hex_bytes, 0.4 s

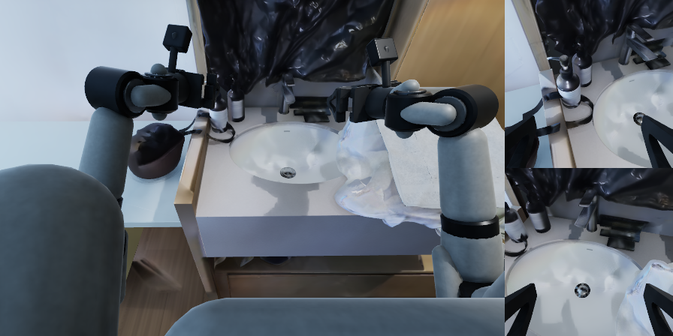R 216 284 497, -25 42 87, 96 1 27, 90. L -122 274 534, 28 41 87, 95 0 -31, 89. Base. Camera 538, 0 71 70, 100 0 0

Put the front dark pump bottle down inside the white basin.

8008008008008008000228008008008008008000358F27CB805
